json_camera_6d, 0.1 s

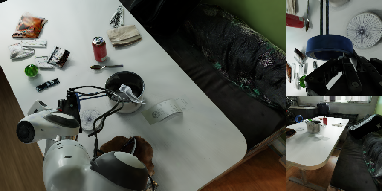R -293 71 1197, 18 -11 98, 14 99 9, 14. Camera 1106, 0 -58 -82
{"arm": {"position": [-0.293, 0.071, 1.197], "rotation": [0.975, -0.117, -0.190, 0.136, 0.987, 0.090], "gripper": 0.014}}

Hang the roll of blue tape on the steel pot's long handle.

{"arm": {"position": [-0.273, 0.065, 1.214], "rotation": [0.976, -0.112, -0.187, 0.131, 0.987, 0.090], "gripper": 0.000}}
